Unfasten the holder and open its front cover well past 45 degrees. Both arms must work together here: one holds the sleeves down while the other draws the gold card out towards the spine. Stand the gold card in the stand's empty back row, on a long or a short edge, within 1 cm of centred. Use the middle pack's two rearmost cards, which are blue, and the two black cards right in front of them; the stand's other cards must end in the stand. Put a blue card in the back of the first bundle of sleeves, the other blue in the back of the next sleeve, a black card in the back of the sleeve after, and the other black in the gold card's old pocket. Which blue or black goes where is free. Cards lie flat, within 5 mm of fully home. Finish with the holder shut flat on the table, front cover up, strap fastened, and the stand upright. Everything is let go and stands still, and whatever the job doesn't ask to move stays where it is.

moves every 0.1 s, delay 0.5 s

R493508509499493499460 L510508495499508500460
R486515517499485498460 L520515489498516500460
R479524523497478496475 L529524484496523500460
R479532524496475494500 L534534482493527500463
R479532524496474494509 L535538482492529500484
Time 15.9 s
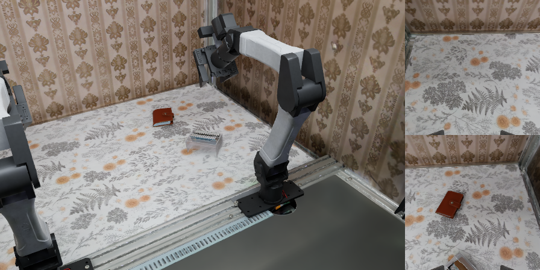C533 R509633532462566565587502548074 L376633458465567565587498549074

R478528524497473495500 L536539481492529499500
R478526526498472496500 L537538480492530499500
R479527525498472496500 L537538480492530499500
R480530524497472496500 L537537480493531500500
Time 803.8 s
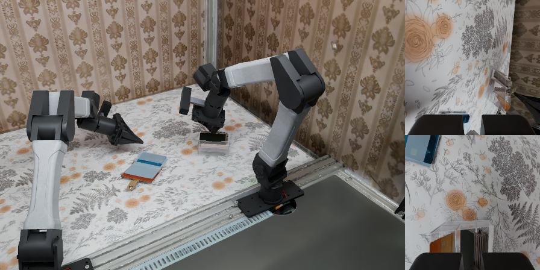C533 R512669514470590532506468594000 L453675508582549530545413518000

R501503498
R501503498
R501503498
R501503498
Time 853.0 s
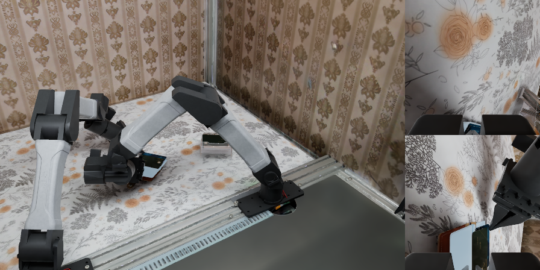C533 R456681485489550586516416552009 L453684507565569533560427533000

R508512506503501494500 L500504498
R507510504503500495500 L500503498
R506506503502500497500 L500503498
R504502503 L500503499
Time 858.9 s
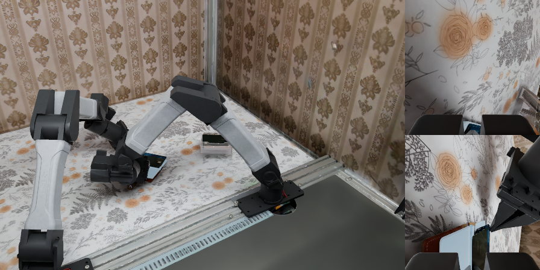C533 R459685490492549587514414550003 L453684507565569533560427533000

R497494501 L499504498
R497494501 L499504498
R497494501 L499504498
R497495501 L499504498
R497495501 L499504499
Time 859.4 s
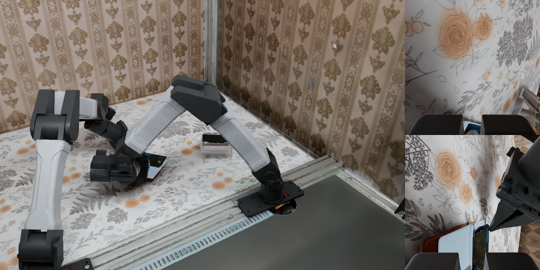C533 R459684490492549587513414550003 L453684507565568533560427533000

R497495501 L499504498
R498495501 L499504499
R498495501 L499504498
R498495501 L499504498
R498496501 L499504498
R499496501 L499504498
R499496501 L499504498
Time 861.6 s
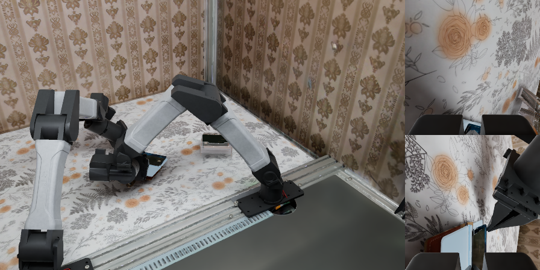C533 R459683490492548587513414549002 L453684507565568533560427533000

L499506498
L499506497
L499506497
R501500499 L499506497
R500498499 L499506497
R500496499 L499506497
R500495498 L499506497
R500494497 L499506497
R500493496 L499506497
R499493495 L499507497
R498493493 L499507497
R497493490501500501500 L499508497499500503500
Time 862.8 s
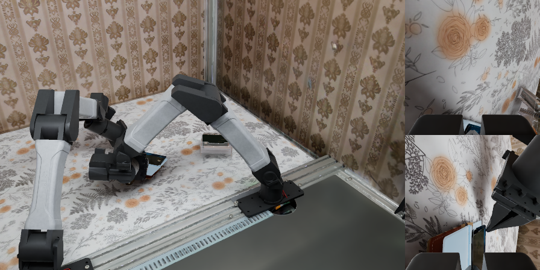C533 R459682490492548587513414549002 L453684508566568533560427533000

R496494488 L499508497499500503500
R495496486 L499509496499500503500
R495498486 L498510496499499504500
R499506488500500500500 L499506496
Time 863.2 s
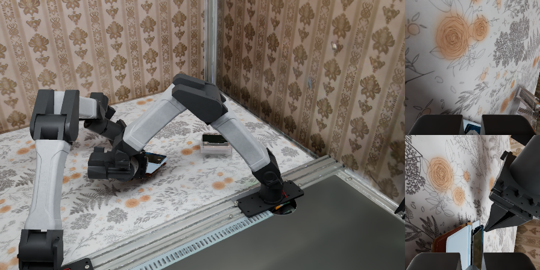C533 R458681490493548587513414549002 L454683508566567533559426532000

R504517489498501497500 L500503496
R500500500500500500500 L499503496
R500500500500500500500 L499503496
R503505500 L499503496
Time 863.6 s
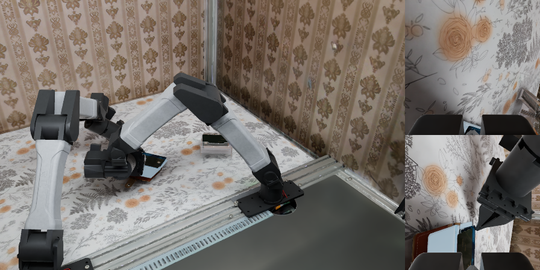C533 R456675488491545589514412546000 L453684508565569533560427533000

R505513497496500497500 L499504496
R506520496494500495500 L499504496
R506524496493500494500 L499503496
R506524495493500495500 L499504496
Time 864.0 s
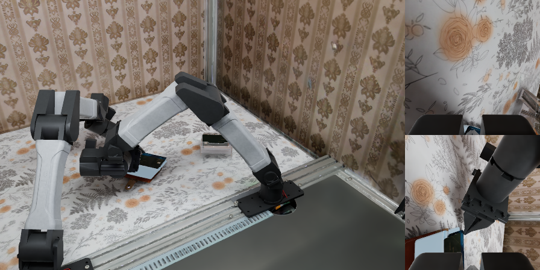C533 R454669488489538592517410540000 L453684508565568533560427533000

R506524495493500494500 L499503496
R506524495493500495500 L499503496
R505523496494500496500 L499503496
R504521497495500496500 L499504496
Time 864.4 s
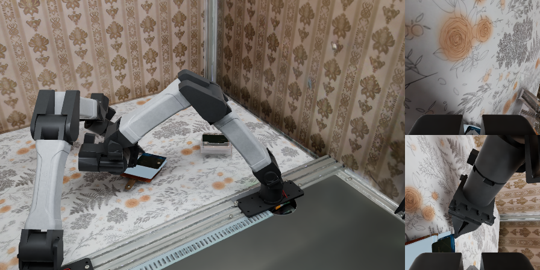C533 R453666488488535593520409537000 L453684508565568533560427533000

R504519498497500496500 L499504496
R504515499498500496500 L499504496
R504511500499500497500 L499504496
R502505500 L499504496
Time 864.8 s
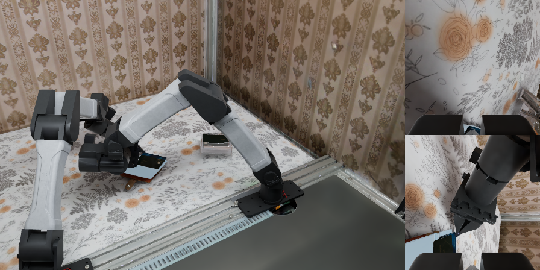C533 R454666488488537592518410539000 L453684508565568533560427533000

L499504496
L499504496
L499504496
R501500500496497504500 L499504496
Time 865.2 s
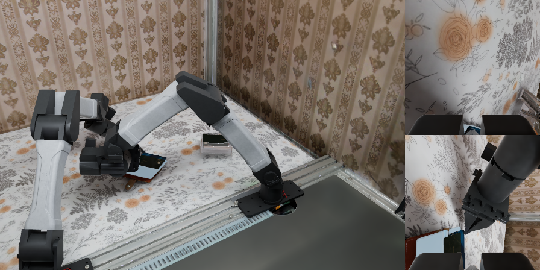C533 R454671487489541591516411542000 L453684508565568533560427533000

R502501498492493508500 L499504496
R506496497487490508500 L499504496
R504484496485488509500 L499504496
R501481497485487511500 L499504496
R502485499485487510500 L499504496
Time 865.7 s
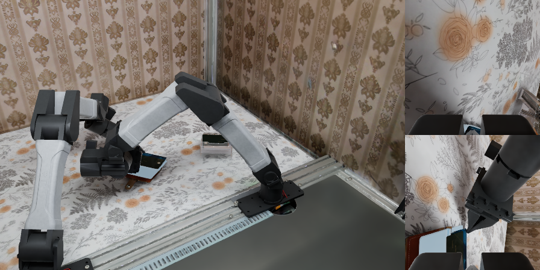C533 R454672487489542590517411543000 L453684508565568533560427533000

R504491500484487508500 L499504496
R504493499484486509500 L499504496
R501492499483488511500 L499504496
R500492499482490512500 L499504496
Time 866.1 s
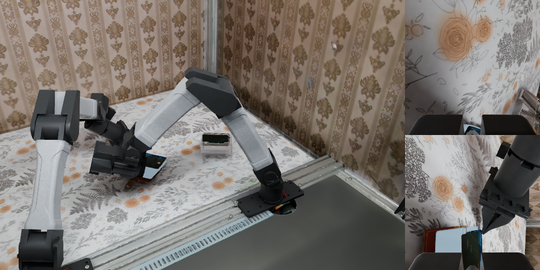C533 R456676485476550583522420555000 L453684508565568533560427533000

R498493499481492513500 L499504496
R498494499480493514500 L499504496
R498494498480494515500 L499504496
R497493497479494516500 L499504496
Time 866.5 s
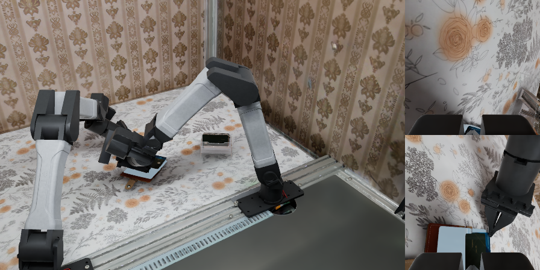C533 R457677485461559571524433570000 L453684508565568533560427533000

R497492496479494517500 L499504496
R496492496479494517500 L499504496
R495492494478495515500 L499504496
R494492494477497513500 L499504496
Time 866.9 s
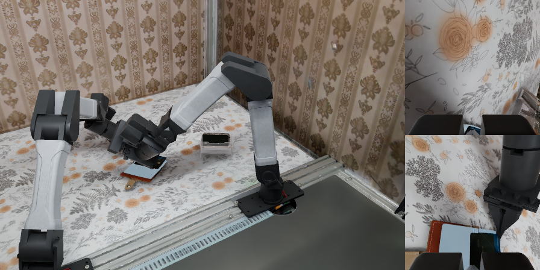C533 R458678486450566556527450582000 L453684508565568533560427533000

R492491493476498513500 L499504496
R491489494476498513500 L499504496
R491489494476498513500 L499504496
R491489494476498512500 L499504496
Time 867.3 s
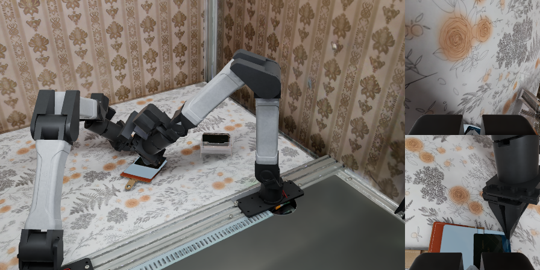C533 R458680487439568540529472591000 L453684508565568533560427533000

R492489493483498509500 L499504496
R493491494489498506500 L499504496
R494491496495498505500 L499504496
R495492500498500504500 L499504496
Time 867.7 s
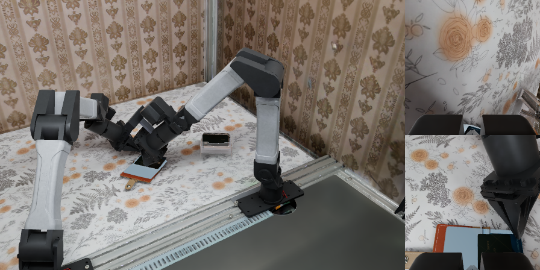C533 R458682486433571524531497595000 L453684508565568533560427533000

R496493503 L499504496
R498494503 L499504496
R499494504 L499504496
R498494503 L499504496
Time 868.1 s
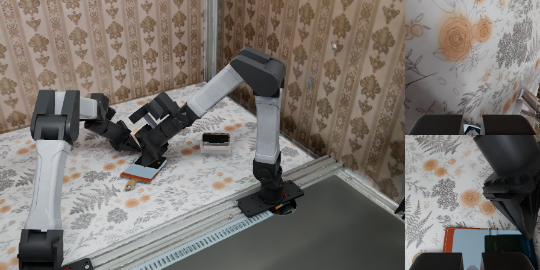C533 R457681484429569512530515594000 L453684508565568533560427533000

R498494502 L499504496
R498495501 L499504496
R498495501 L499504496
R498495501 L499504496
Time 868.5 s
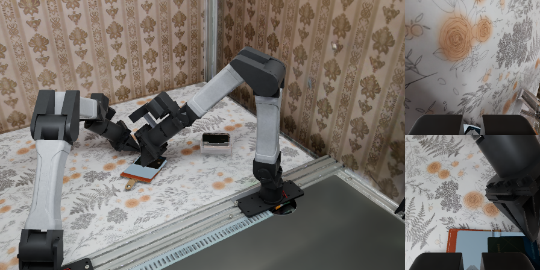C533 R456680484428568511530517594000 L453684508565568533560427533000

R498495501 L499504496
R498495501 L499504496
R498495501 L499504496
R498495501 L499504496
R498496501 L499504496
R499497501 L499504496
R499498501 L499504496
R499498501 L499504496
L499503496
L499504496
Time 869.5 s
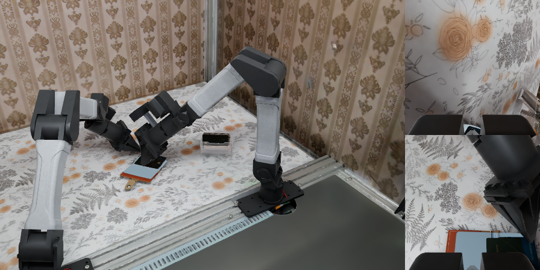C533 R456680485427567511530517594000 L453684508565568533560427533000

L499504496
L499504496
L499504496
L499504496
L499504496
R501500500506500497510 L499504496
R502500499513500495510 L499504496
R503500499519500493506 L499504496
R503501498522500492500 L499504496
R505502500524501491500 L499504496
R507503503524502491500 L499504496
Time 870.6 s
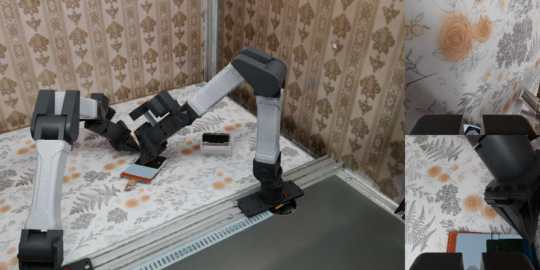C533 R455679485427567511530517594002 L453684508565568533560427533000

R508503503525502490500 L499504496
R509503504525502490500 L499504496
R509505504525503487500 L499504496
R508506504525505484500 L499504496
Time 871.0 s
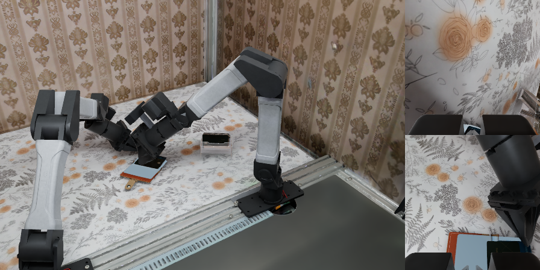C533 R455678484429567521530501595009 L453684508565568533560427533000

R507509504525506482500 L499504496
R506511504524507481500 L499504496
R508512505524508480500 L499504496
R507510505525508481500 L499504496
